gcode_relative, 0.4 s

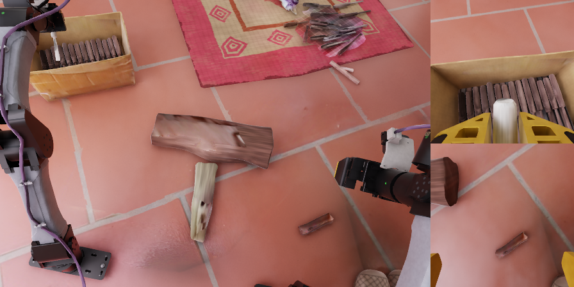R 280 -348 323, 50 -1 -87, -2 -100 0, 93. L 580 515 277, 74 31 -60, 38 -92 0, 17. Camera 1 1 865, 45 -2 -89, 18 -98 11

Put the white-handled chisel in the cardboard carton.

T2 G91 G1 X14.4 Y25.9 Z-31.9 A0.1 B-1.2 C1.5 S1.7
